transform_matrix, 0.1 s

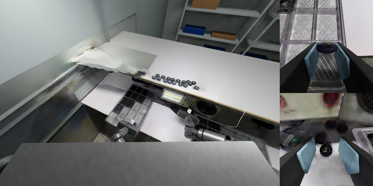R 460 -431 43, 60 -39 -70, -54 -84 1, 42. L 354 47 55, 51 -27 -82, -46 -89 0, 28. Base. Camera 74 -1 839, 62 -1 -79, -1 -100 0
right matrix: 0.594 -0.537 0.598 0.460 -0.369 -0.843 -0.390 -0.431 0.714 0.011 -0.700 0.043; gripper: 0.042
left matrix: 0.724 -0.460 0.514 0.354 -0.374 -0.888 -0.267 0.047 0.579 0.001 -0.815 0.055; gripper: 0.028
base: 0.000 0.000 0.000

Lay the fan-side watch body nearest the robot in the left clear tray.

right matrix: 0.595 -0.539 0.597 0.462 -0.372 -0.842 -0.390 -0.431 0.713 0.010 -0.701 0.029
left matrix: 0.722 -0.466 0.511 0.353 -0.380 -0.885 -0.270 0.048 0.578 0.001 -0.816 0.041; gripper: 0.022
